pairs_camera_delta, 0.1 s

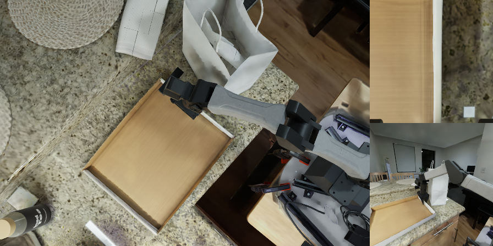R 36 -46 1053, -17 -3 98, 63 -77 9, 27. Camera 1066, 0 -13 -99

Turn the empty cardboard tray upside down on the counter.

position x=-4 y=-2 z=+1 rotation rx=+0.4 ry=-1.1 rz=-0.8 grip=-5
